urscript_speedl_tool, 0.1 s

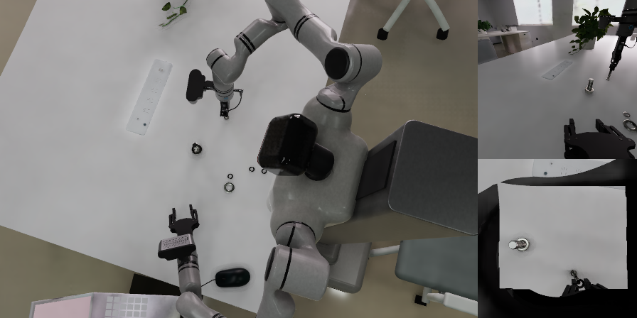R -42 1214 469, 0 100 0, 14 0 99, 18. L -175 1194 122, -18 54 82, 98 0 21, 47. Camera 1288, 0 97 24, 100 0 0

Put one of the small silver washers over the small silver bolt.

speedl(in_tool([0.005, 0.004, 0.003, 0.00, 0.00, 0.00]), a=5) # right
rq_move(235) # right
speedl(in_tool([0.000, 0.000, 0.000, 0.00, 0.00, 0.00]), a=5) # left
rq_move(57) # left
